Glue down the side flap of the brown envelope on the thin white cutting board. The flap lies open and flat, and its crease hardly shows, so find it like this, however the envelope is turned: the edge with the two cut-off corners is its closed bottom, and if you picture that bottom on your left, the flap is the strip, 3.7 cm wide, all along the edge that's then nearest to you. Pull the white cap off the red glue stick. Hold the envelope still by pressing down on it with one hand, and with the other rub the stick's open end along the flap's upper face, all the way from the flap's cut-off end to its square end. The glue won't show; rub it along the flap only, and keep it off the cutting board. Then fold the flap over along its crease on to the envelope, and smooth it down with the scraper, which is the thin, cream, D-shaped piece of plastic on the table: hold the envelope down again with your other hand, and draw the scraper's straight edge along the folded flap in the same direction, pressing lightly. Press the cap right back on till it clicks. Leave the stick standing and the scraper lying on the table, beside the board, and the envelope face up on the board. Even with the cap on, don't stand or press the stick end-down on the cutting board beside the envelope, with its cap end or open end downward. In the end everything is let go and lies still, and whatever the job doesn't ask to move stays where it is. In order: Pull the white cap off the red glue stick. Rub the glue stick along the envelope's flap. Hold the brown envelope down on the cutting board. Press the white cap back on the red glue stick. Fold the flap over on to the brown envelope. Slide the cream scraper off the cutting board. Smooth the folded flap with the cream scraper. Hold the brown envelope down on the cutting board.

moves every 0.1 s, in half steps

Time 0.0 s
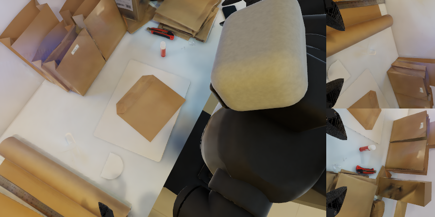C574 R552679402419557515517499599093e626661314 L435680218455558568583500555093e544661185

R485508495500502500500
R472516489499504498500
R443532476498506497500e503496486
R421544471498510497500e505496485
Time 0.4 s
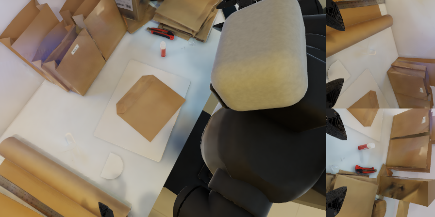C574 R547682401420558519522499598093e625662313 L435680218455558568583500555093e544661185

R407552456497508495488
R403554454497508495488
R398552453496510498475
R396552454496510498480e480514510
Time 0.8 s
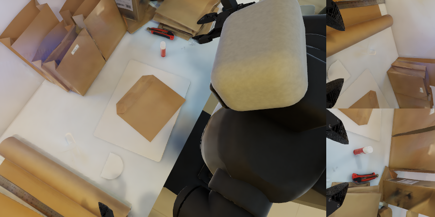C574 R526696394426562526533500595074e620665310 L435680218455558568583500555093e544661185

R397548455496508498479e482514520
R407548456498506497487
R429536469499506498493
R449526475
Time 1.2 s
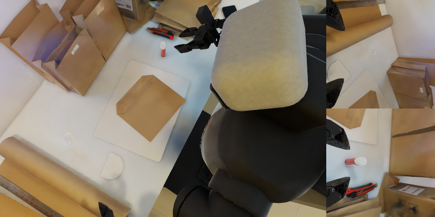C574 R510704387428563529538500593058e614668312 L435680218455558568583500555093e544661185

R478512490e502502518
R492504495e512496519
hold
hold
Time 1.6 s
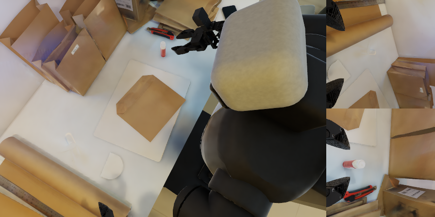C574 R508705386428563529538500593058e614668314 L435680218455558568583500555093e544661185

hold
R495508503
R486514508
R471524513
R460532520e484508543 Le506484480
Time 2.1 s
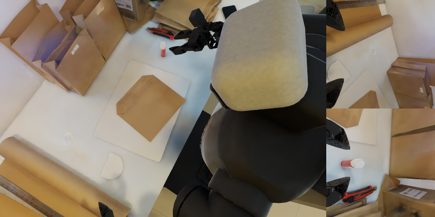C574 R504709388428564529538500592058e612669317 L434679219455558568583500556093e544661185

R458536519e486506549 Le508480474
R459534518 L502504496
R462530511
R467524511
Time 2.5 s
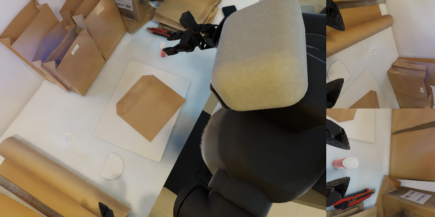C574 R497716391428564529538500593058e609670323 L435680218455558568583500555093e545659182

R480516510e497498533 Le507480477
R489506505e508494532 Le508478474
R497502502500500500460 L504502500
R496500498500500500460 L501500506502500499500
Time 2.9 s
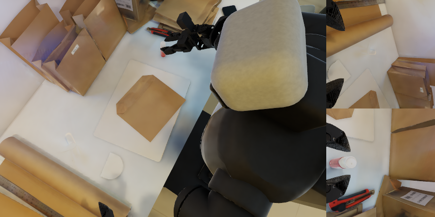C574 R495717392429564529538500592039e609670328 L435680219455558568583500555093e546657180

R497500499500500500460 L511500526513502494494
R497500499500500500470e509494518 L521502546521506489494e502492492
R498484501500500500476e510492524 L530506571532508483491e502496496
R500472500500500500476 L538512580536508478494
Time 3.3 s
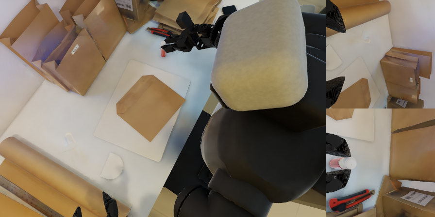C574 R495716392429564529538501592024e610669329 L440680229463549579585484550086e546658181

R494442490497498507476 L540510588540508478493
R489422479493498511490 L540506591540510478495
R481422451480492524490 L541506592540510478492e502506511
R474430427467488537490e523494472 L541506592542510476494e503502505
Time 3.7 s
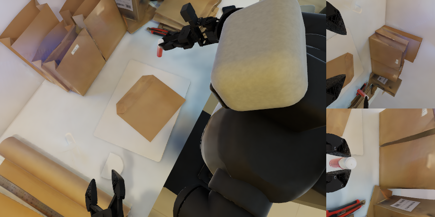C574 R492704385422559521534512593024e610670328 L447680246474531591584461537079e546661186

R478450410459488544490e535488457 L544514586539510476492
R477462402457486548490 L542512587539508476495
R480476392453484546490 L542506591542510476492e501508516
R476474393453484546490 L540506591542510476494e496506509
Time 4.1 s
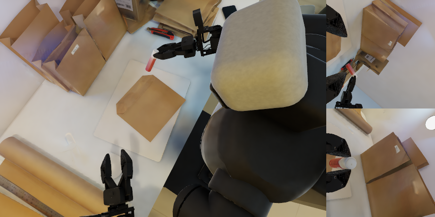C574 R486692362404526493508552585024e614668316 L456682266486503599578438513070e546664192

R472470390451484547490e509494473 L542514587538510474492
R471470389450482548490e502498485 L541510590540508473495
R474476389451480547490 L541506590541508475493e492516529
R470472391451482547490 L540508588541510475494e483514522
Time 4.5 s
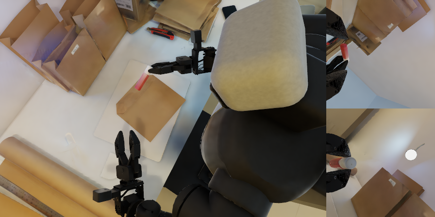C574 R480684339404485477474575561024e612669310 L465683284492476597567427488062e545668199

R467466398453484546490e456514482 L541516581536510475494
R469468404456486543490e451516493 L535510579536508475500
R477482425468488532490 L525506560527506479500e481512523
R481488451477492519490 L515506540517502485500e478506499
